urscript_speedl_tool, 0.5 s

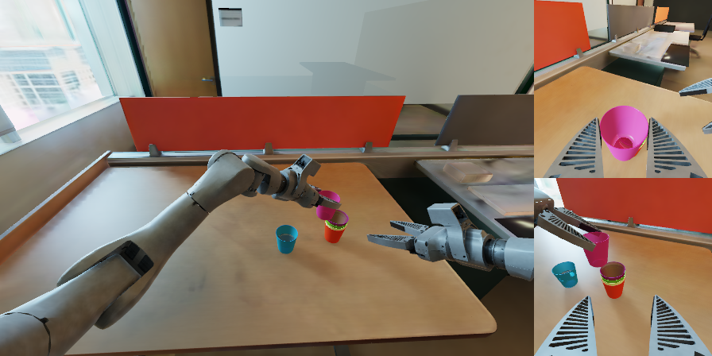R 353 494 451, -42 55 72, 86 0 50, 98. L 202 453 559, 71 56 43, 52 0 -86, 80. Base. Camera 661, 0 56 83, 100 0 0

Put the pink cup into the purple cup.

speedl(in_tool([0.000, 0.000, 0.000, 0.00, 0.00, 0.00]), a=5) # right
rq_move(42) # right
speedl(in_tool([0.056, 0.046, 0.059, -0.03, 0.02, 0.02]), a=5) # left
rq_move(109) # left
set_base([0.000, 0.000, -0.002])
